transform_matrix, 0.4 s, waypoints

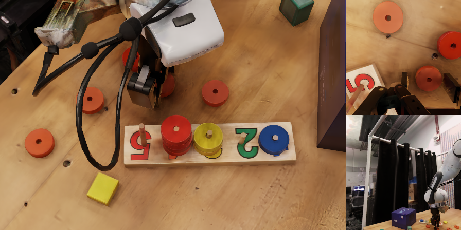R 531 -52 15, -1 -2 -100, -37 93 -2, 50. Camera 768 -289 581, -30 34 -89, 75 67 0
matrix: -0.928 -0.372 -0.006 0.531 -0.372 0.928 -0.025 -0.052 0.015 -0.021 -1.000 0.015; gripper: 0.050

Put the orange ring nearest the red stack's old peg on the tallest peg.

matrix: -0.928 -0.372 0.002 0.529 -0.372 0.928 0.002 -0.048 -0.002 0.001 -1.000 0.011; gripper: 0.044
